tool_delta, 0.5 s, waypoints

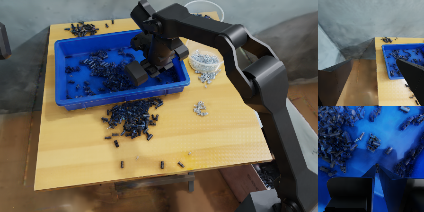R -10 664 567, -15 97 18, 79 1 61, 4. L -361 401 420, -11 62 78, 99 0 14, 85. Camera 696, 1 83 56, 100 -1 0

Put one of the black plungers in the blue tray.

R501500485500500499515 L500500500
